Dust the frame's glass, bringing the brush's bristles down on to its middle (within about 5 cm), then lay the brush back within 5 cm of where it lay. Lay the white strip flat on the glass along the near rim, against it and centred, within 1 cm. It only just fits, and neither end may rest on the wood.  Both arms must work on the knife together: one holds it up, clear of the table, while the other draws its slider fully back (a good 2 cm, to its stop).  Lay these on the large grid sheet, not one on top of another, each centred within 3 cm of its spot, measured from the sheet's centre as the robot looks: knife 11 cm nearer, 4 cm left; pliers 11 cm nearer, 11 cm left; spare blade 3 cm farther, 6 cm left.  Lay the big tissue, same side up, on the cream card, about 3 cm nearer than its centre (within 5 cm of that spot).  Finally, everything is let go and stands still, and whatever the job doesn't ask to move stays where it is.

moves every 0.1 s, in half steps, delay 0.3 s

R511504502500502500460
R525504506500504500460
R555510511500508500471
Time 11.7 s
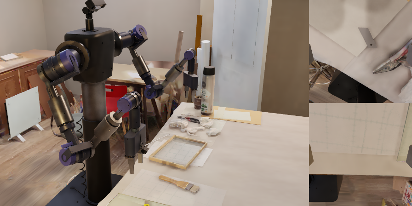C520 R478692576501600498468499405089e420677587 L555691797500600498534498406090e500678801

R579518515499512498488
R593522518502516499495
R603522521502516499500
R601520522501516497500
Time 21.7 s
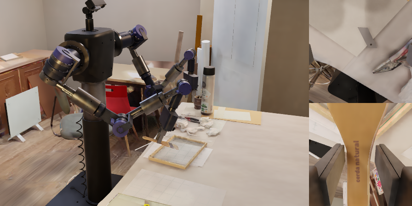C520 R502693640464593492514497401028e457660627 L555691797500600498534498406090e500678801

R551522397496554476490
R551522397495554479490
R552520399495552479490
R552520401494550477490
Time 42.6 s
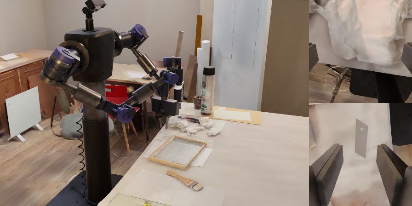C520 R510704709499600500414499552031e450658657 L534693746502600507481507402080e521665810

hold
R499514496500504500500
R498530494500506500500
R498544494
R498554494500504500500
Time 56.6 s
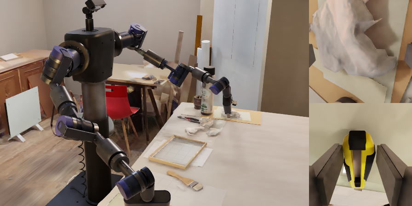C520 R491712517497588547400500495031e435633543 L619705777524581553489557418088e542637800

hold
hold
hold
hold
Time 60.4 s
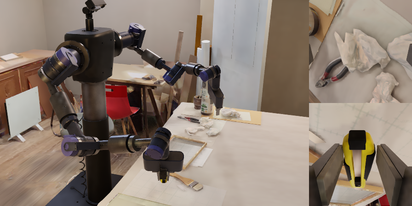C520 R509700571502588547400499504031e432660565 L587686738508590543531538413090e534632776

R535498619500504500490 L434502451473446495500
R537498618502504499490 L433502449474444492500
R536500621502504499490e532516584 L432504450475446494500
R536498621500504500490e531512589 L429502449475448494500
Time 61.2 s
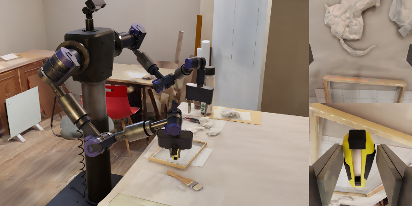C520 R524701622505588546401499513031e443669596 L557686716497600504593504462090e519651775

R538496620499504498490 L491520480e507500508
R538498620500504500490 L500510494
R535496619500504500490e523482585
R535496617500504500490e522478586
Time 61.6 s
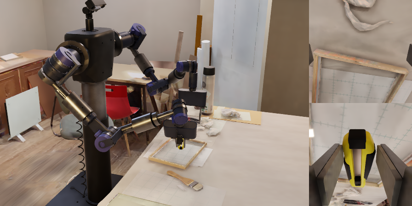C520 R532700647507589546401500517031e448668611 L550691707499600496597500477090e512657773

R535494617502506499490
R528496592
R521498571 Le511496507
R516498552500502500490 Le513496508
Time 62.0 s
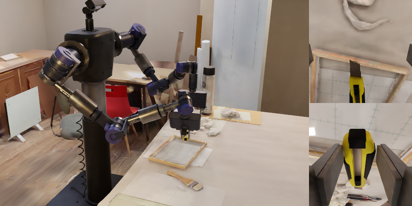C520 R540700672509589546402499521031e453664627 L550692706499600496597500476090e513657774

R511496538
R507498519
R502498506
hold
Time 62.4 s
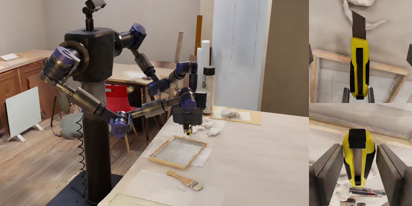C520 R544700687510588546403499523031e456660636 L550692707499600496597500477090e514656775

hold
hold
hold
L500500500500500500460
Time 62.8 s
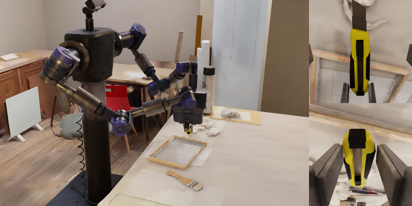C520 R545699688510588546403499523031e456659637 L550692706499600496597500477090e514656775

L499500498500500500460
L500500500500500500460
L500500500500500500464
L500500500500500500480
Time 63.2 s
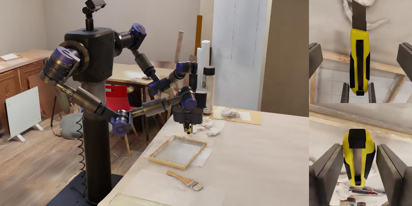C520 R545699688510588546403499523031e456659637 L550692706499600496597500477063e514656775

L500500500500500500494
hold
hold
hold
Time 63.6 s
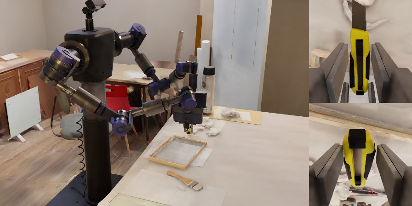C520 R545699688510588546403499523031e456659637 L550692706499600496597500477021e514656775

L499508498
L499514496503498501500
L500518494
L500520494500498500500
L500520494502496499500
L500520494
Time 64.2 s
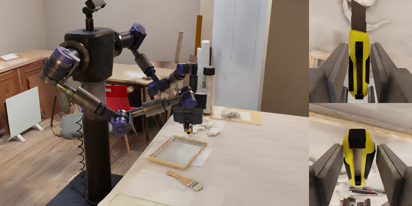C520 R545699688510588546403499523031e456659637 L550694706499600497597500478021e514656775

L498514494
L499510496
L499504498
hold
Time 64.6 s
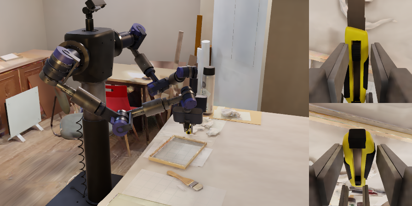C520 R545699688510588546403499523031e456659637 L550698705499600498598500479021e513656774

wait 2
L498500494
L496498489
L493500486
L494500483
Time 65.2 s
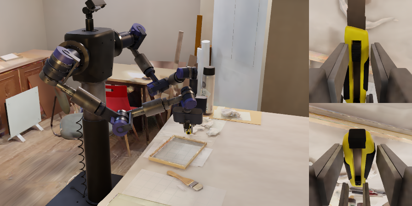C520 R545700688510589545403499523031e456659637 L550699704499600498598500479021e513656774

L497502491
L499506496
L500504500
hold
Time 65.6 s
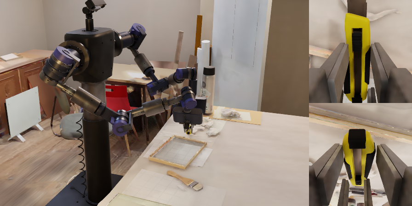C520 R545700688510589545403499523031e456659637 L549699701499600498598500479021e512656772

hold
hold
L500502500500500500487
L500502500500500500487
hold
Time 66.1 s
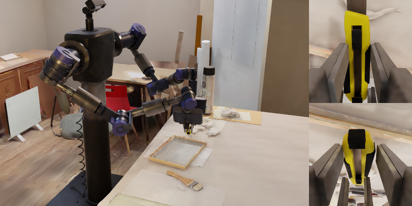C520 R545700688510589545403499523030e456659637 L549699701499600498598500479020e512656772

hold
hold
hold
L497500492
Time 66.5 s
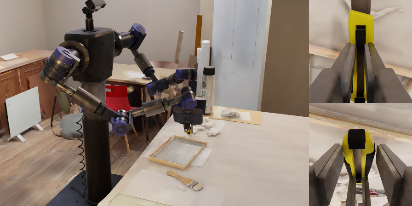C520 R545700688510589545403499524030e456659637 L548699701499600498598501479009e512656772

L497498484
L497498480
L497498478
L497498478
L497498478
L495496480
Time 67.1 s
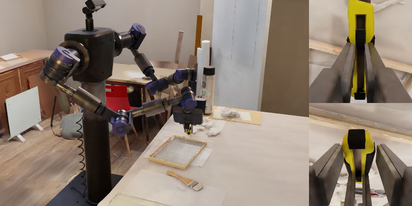C520 R545700688510589545403499523030e456659637 L548699698499600498598501479009e512654770

L496498482
L498498488
L500498494e508496506
L500500494e508498506
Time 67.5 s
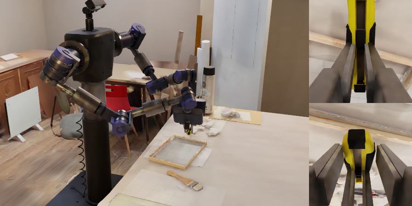C520 R545700687510589545403499524030e456659637 L547699695499600500598501480009e511652768

L501500496
L499498496
L498498494
L498500494
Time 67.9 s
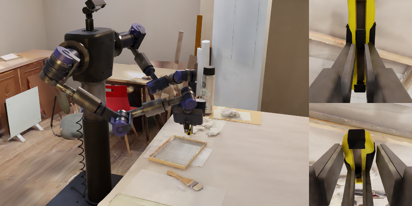C520 R545700687510589545403499524030e456659636 L547699695499600500598501480009e512651767

L501498496
L500498500
L499500503
L501500504
L502500506
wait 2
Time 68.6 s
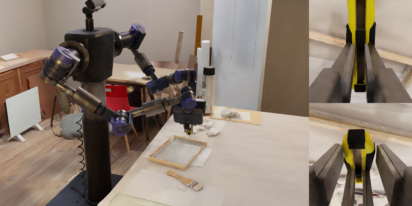C520 R545700687510589545403499524030e456659637 L547699695499600499598501480009e512652768

hold
hold
L501492504500500500504
L501486510
L504482524
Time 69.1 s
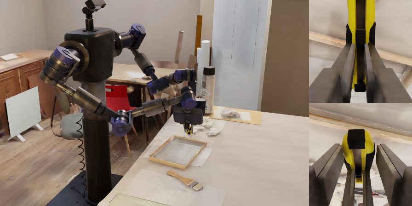C520 R545700687510589545403500523030e457659637 L547699695499600499598500480009e512652769

L506480536
L506488530
L505494520
L501496508
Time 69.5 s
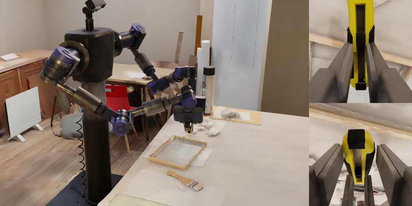C520 R545698688511588546403500522030e457659637 L548695698500600498598500480012e513653770

hold
hold
hold
R497502484 L504496518500500500540
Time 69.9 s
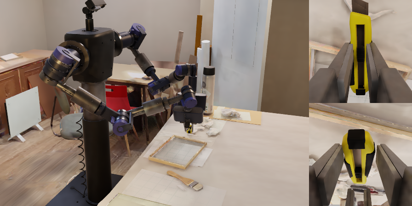C520 R545698688511588546403500523030e457659637 L549694702500600498598500480012e514654772

R493502467 L507492533500500500540
R481500433500492500490 L512490559498522501540
R471500404500482500490 L518488581496542501521
R464502390501468502490 L517492579497552503500
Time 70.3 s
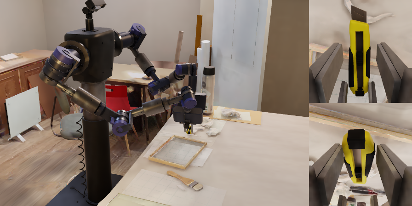C520 R545699687510588545403500523030e456660635 L549693704500600498598500480042e515655775

R458502386503458501490 L513496567496562506500
R458502381503454501490 L512498564495564504500
R458502379501452502490 L512500564497562503500
R458500381501452502490 L510502566498562505500
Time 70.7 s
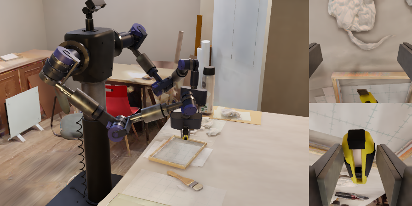C520 R537700667500588547400499503030e456661623 L552691719497600496585501447072e520658787

R458500381501452502490 L512502566498564505500
R456500382501450502490 L512508564498564505500e515500550
R456500382501450502490 L512512564498562507500e512500547
R458500381501450502490 L509516562500562506500
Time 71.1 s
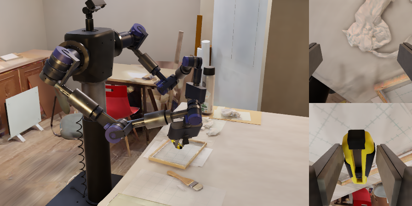C520 R527700641482587545406499465030e459657606 L554691733491600496548500412072e526658800

R458500381501450502490e509470452 L511518562500564506500
R458498381501452504490e506474456 L511520562501564508500
R457500384501452504490 L511522562503562508500
R457500384501454502490 L510518554502554506500
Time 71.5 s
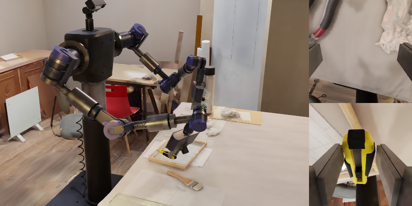C520 R518700616464586535428499430030e461651592 L557694746486599500499500400072e530657811

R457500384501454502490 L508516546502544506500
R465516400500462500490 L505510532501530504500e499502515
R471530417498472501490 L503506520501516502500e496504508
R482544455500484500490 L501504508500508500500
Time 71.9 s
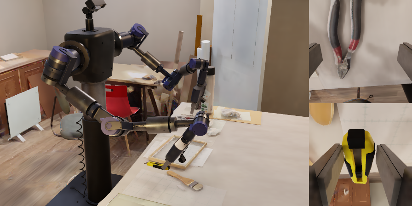C520 R508701590452585521460500408030e461647582 L559698758483598509454500411072e533655820

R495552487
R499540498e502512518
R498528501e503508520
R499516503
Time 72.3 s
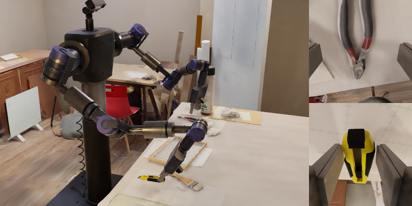C520 R504707576450585512476500403030e458646576 L559699762483598511444500417072e533655823

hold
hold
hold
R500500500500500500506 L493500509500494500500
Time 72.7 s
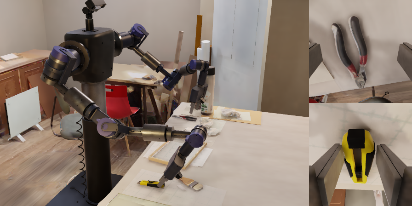C520 R503712576449585512477500403030e458648578 L559699762483598511444500417072e533655823

L484500516500490500500
R500484500 L471512531500484500500
R500470500 L458524544500476500500
R500452500 L471540531501484502500
R499438498 L486550515
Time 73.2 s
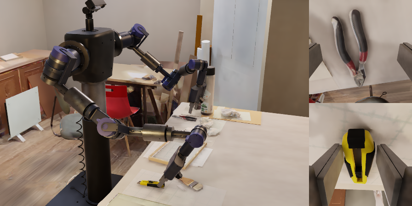C520 R503712576449585512477500403031e458648578 L557699764483598510449500414072e531657825

R501452497 L494548506
R500470500 L499546503
R500486500e505500509 L500534500
R500496500e504502511 L498522501e487512498
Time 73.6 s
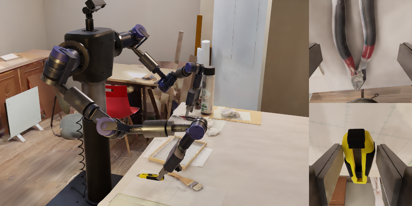C520 R503703576449585512477500403031e458647577 L552708770481598508457499410072e526662832

L498510501e490510497
hold
hold
hold
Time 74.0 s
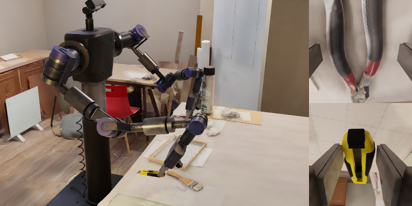C520 R504699576449585512476500403031e459646578 L552714770481598509457500410072e523664833

L500500500500498500460
L500500500500498500460
L500500500500500500460
L502500499500500500460
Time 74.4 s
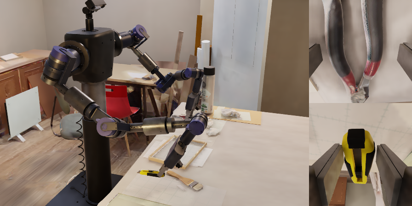C520 R503699576449585512476500403031e459646578 L552714770481598509457500410063e523664833

L500500500500500500460
hold
hold
hold
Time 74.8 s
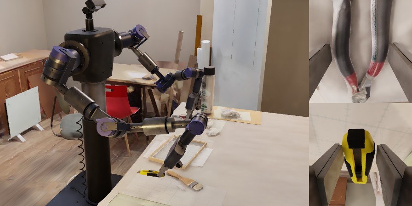C520 R503699576449585512476500403031e459646578 L552714770481598509457500410054e523664833

hold
R507498514498506501520 L500484500
R512496530498512501520 L500468500
R524492562497524499506 L499434492500492500490
R533490588497534497500 L495404485500484500490
R539488605496540495500 L489434463497462499490
R541486611494546496500 L483474446499442498490
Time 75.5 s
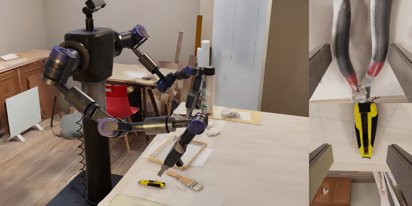C520 R505699581450585515469498405051e460646581 L552709770481598509459500409054e524664832

R542486613496546495500 L478488442500438500490e468530439
R542488614496546495500 L478494442498440501490e460532440
R542488614496548495500e504520583 L482496436498440501490
R542486614496548495500e501518589 L485496433500438500490
